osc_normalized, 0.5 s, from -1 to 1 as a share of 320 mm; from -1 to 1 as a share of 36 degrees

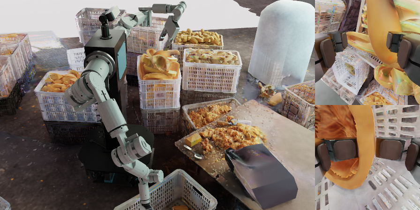R 342 -694 111, 18 -51 -84, 37 -76 54, 4. L 260 857 717, -36 35 -87, 40 -78 -48, 102. Camera 456 -1499 1675, -9 82 -56, 99 10 0

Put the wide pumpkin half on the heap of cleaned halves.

[-0.006, 0.027, 0.060, 0.130, 0.126, 0.002, 1.00, 0.000, 0.000, 0.000, 0.000, 0.000, 0.000, -0.98]
